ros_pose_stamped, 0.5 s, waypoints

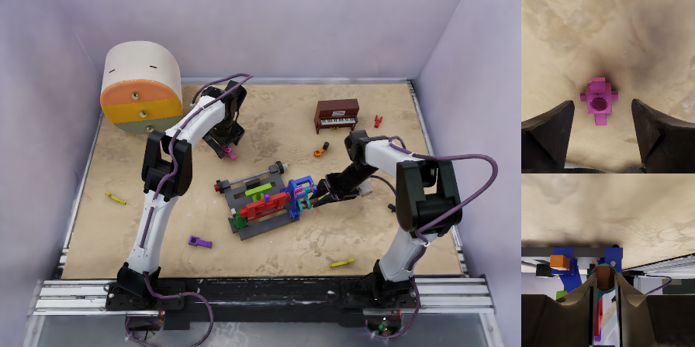R 252 -157 57, -17 47 -87, -94 -35 -1, 17. L 457 114 29, 20 19 -96, 73 -68 1, 62. Camera -162 13 966, 49 -1 -87, -1 -100 0
right_pose: {position: {x: 0.2524, y: -0.1567, z: 0.0572}, orientation: {x: -0.793, y: 0.551, z: 0.209, w: 0.151}}
right_gripper: {position: 0.0173}
left_pose: {position: {x: 0.4569, y: 0.1139, z: 0.0293}, orientation: {x: -0.908, y: -0.396, z: -0.129, w: 0.048}}
left_gripper: {position: 0.0615}

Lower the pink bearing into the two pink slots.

right_pose: {position: {x: 0.2523, y: -0.1567, z: 0.0572}, orientation: {x: -0.793, y: 0.551, z: 0.209, w: 0.151}}
right_gripper: {position: 0.0167}
left_pose: {position: {x: 0.4569, y: 0.1172, z: 0.0244}, orientation: {x: -0.908, y: -0.396, z: -0.126, w: 0.051}}
left_gripper: {position: 0.0624}
